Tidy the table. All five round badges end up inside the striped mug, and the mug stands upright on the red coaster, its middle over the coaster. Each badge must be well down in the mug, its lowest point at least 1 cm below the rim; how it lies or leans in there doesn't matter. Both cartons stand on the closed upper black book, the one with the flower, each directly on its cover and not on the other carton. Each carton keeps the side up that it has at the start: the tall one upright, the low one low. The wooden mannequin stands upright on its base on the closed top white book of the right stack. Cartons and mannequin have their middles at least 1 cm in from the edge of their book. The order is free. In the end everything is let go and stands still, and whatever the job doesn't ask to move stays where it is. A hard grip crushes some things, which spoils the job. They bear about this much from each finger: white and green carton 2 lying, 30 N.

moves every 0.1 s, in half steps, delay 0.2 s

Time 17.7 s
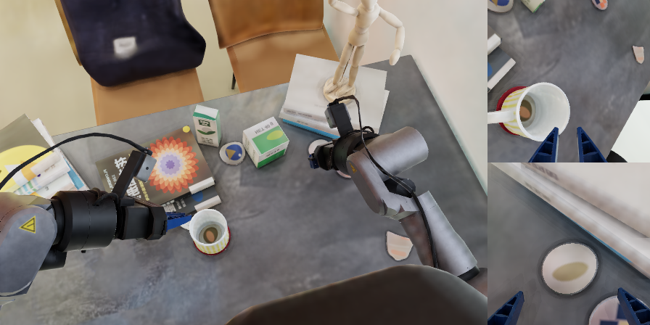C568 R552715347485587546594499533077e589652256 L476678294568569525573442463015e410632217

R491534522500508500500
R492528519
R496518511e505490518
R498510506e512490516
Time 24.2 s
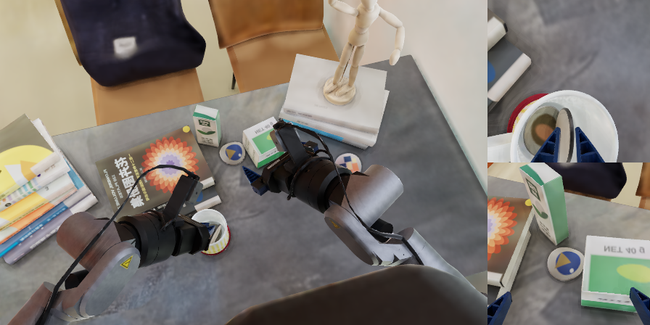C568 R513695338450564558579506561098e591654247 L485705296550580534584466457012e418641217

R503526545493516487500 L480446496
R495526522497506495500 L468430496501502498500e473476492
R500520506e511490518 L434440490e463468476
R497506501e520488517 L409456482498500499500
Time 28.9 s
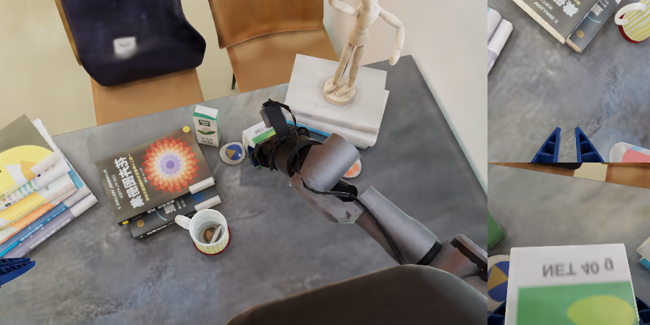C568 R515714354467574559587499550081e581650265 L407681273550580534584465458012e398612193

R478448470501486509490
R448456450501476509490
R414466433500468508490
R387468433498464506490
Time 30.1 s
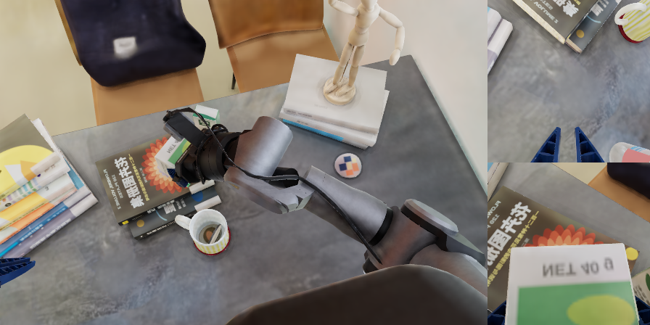C568 R466696335442574535553501585081e562643276 L407681273550580534584465458012e398612193

R490524499
R494508498500500500521
R494500498500500500521e504488514
R496498499500500500514e506488514
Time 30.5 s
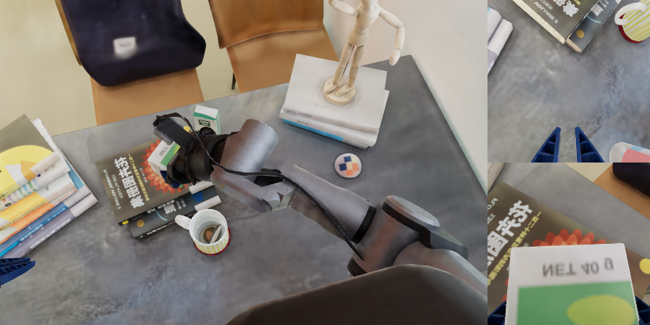C568 R463702336443574534551499586083e557641276 L407681273550580534584465458012e398612193

R501498503
hold
hold
hold
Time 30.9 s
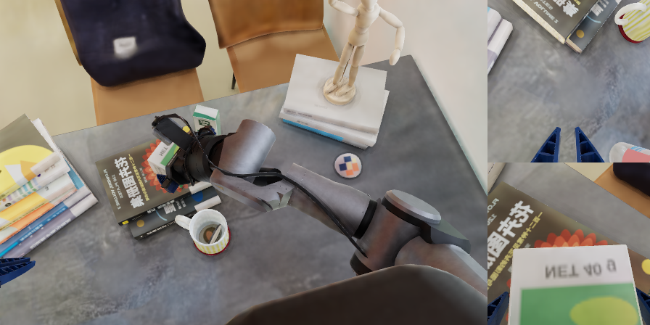C568 R462702336443574534551499586100e558640278 L407681273550580534584465458012e398612193

hold
R506490495
R513482492
R532462485
R544444478498498499500
R550450488494498498500
R551466499492498498500
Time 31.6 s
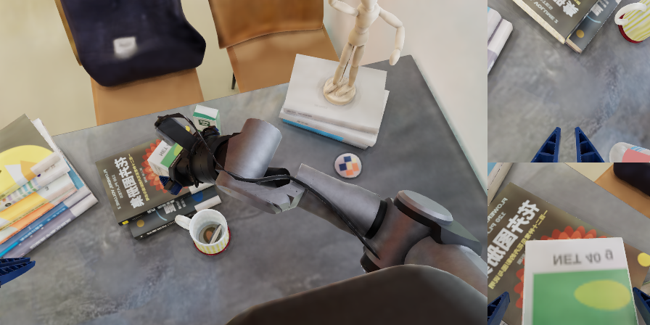C568 R466696333443575534551500586100e562640278 L407681273550580534584465458012e398612193

R567502521493498496491
R582530538492496493491
R597558559496498492486
R597566572501500496490
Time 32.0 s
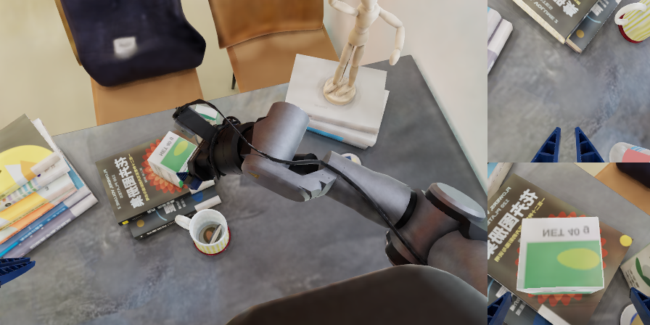C568 R477692333443578528547503588094e572638281 L407681273550580534584465458012e398612193

R581580563503502497494
R563582555505504497500
R531566528
R512548510
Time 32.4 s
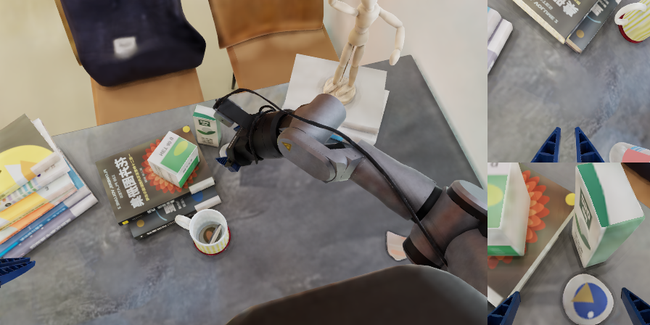C568 R494706346445579528546500589083e577637281 L407681273550580534584465458012e398612193

R498522499
R498506499
hold
hold
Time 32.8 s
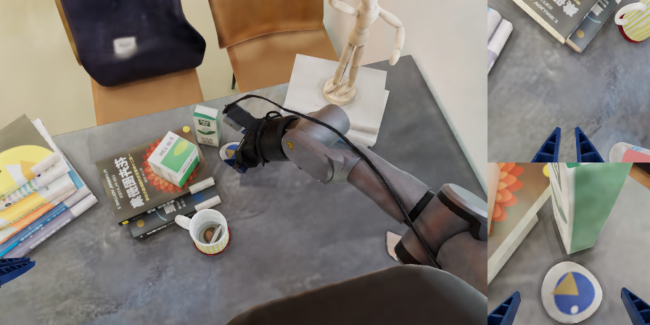C568 R497714349446579529547500588082e574639280 L407681273550580534584465458012e398612193

R497516503 L515500507
R496534505 L530500511499500497500
R497544501 L567498521496502492500
R497546501 L597498532495502488500
R497530501 L620498539495504488500
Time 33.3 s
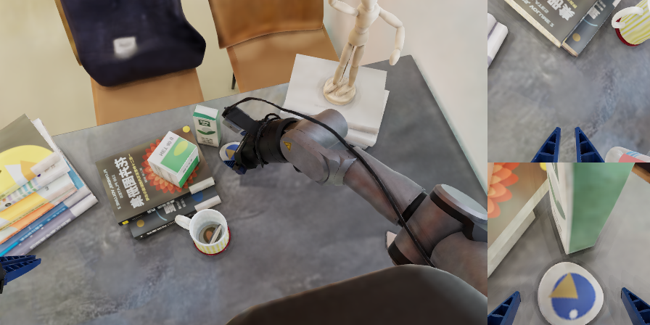C568 R496717349446579529547500588082e572639280 L409681274550580534584465458012e398612193

R497514501 L624498540495502488500e504516535
R497506503 L630494540496504486500e507520540
R499510502 L629494538495504488500
R499506502500500500467 L630494540495502488505
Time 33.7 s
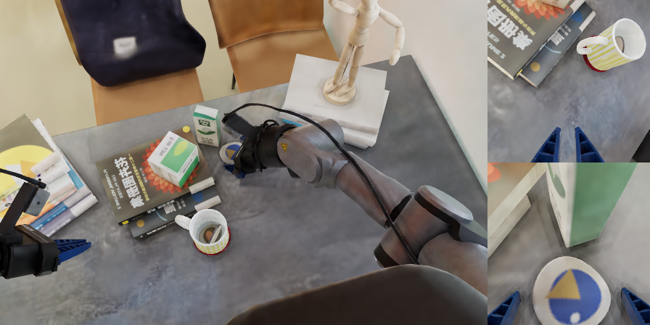C568 R496724349446579529547500588082e567639280 L434680282558576530580455461012e400616200

R499500502500500500467 L630494540497502489505
R502502501500500500480 L623494536497502489500
R502502501500500500487 L616492532497502489500
R502490501500500500487 L583494524498502493500e528534538
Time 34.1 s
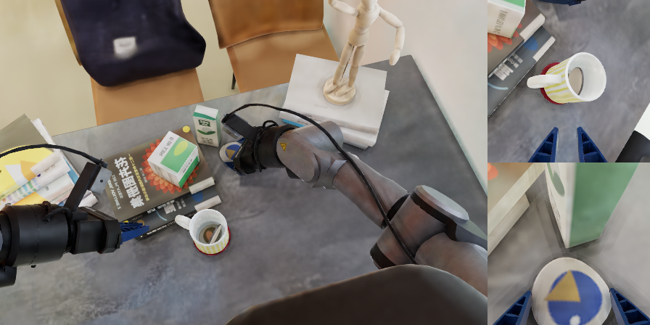C568 R495725349446579529547500588063e566639280 L460679290564572527576447463015e403623210

R503480499500500500487 L554496515e521526525
R502460494505500506490 L525496508
R504448487507502511490 L510496503
R506448460514502521490 L503500499
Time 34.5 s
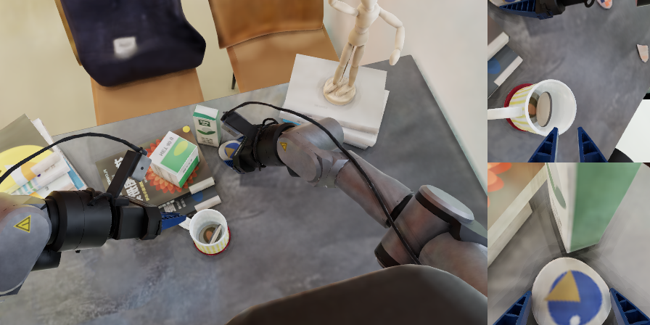C568 R495721349445578530547500588063e569640279 L474678294567570525574443463016e407628217

R505452437518502529490 L504500499
R508458408519500533490 L502500501
R507456397520500538490 L502502501
R507460391518500537490
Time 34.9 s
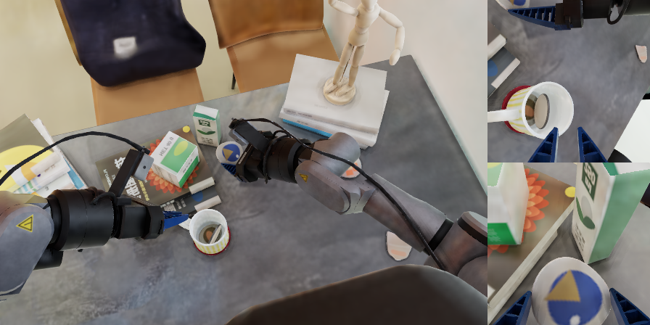C568 R494709341433563539548498587063e586645269 L475678295567570525573443463016e408628217

R507462391516500536490
R505464397515498534490
R506468401513498531490
R501468402516496530490
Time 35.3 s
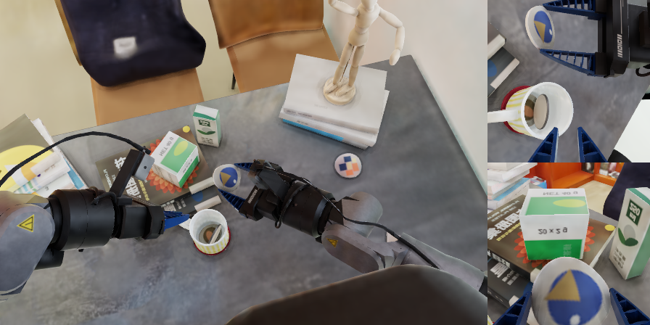C568 R494698321419536546549499587063e600649252 L475678295567570525573443463016e408628217

R498468397516496530490
R496476406514494529490
R489484419513494527490e490508497
R474498454509496518490
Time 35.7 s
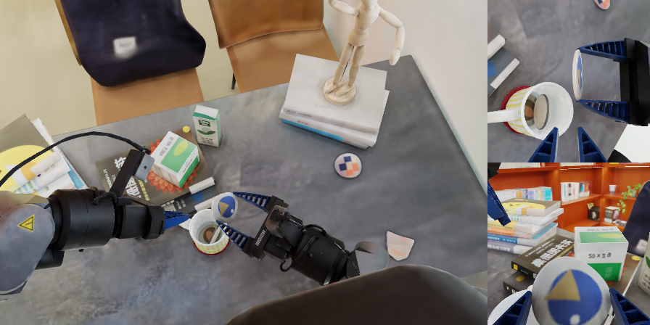C568 R493690302412509547547499588063e606647247 L475678295567570525573443463016e408628217

R460506479507496513490
R461506503504498508490
R463510512
R478504510
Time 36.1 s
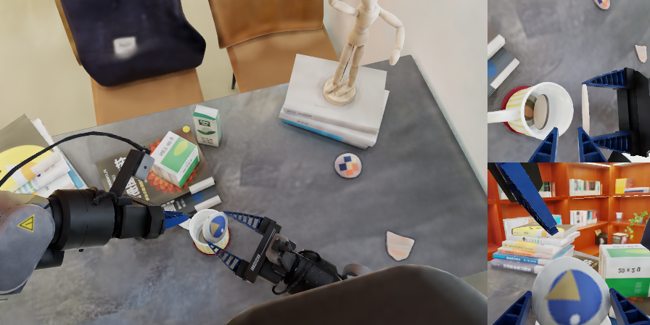C568 R489689293411496545545500589063e602650247 L475678295567570525573443463016e408628217

R492502504
hold
hold
hold
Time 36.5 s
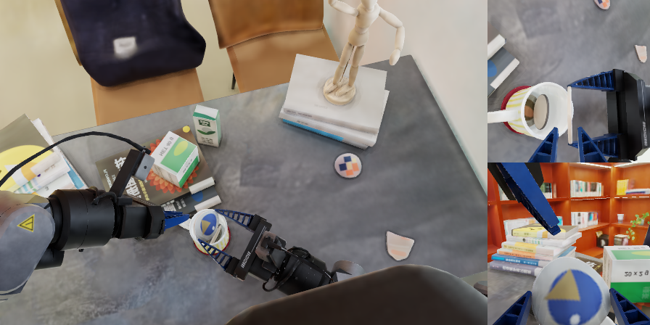C568 R485690295411495545545500589063e597652248 L475678295567570525573443463016e408628217

hold
R500500500500500500509 L515516500
L530532503
L538538506499500497495
L537536509499500497495
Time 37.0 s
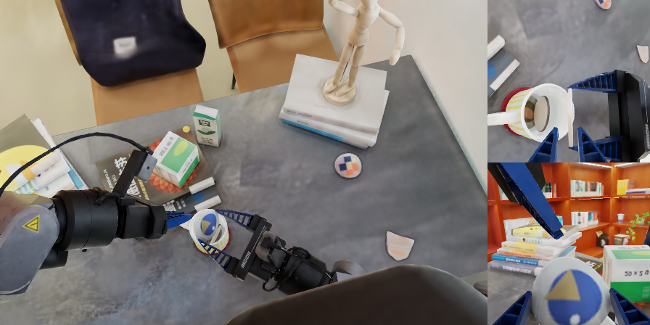C568 R485690295411495545545500589063e597652248 L477680295567570526573444462016e409630218

L523520507500500500495
L508504502500500500495
L499498502500500500495
L500500500500500500495
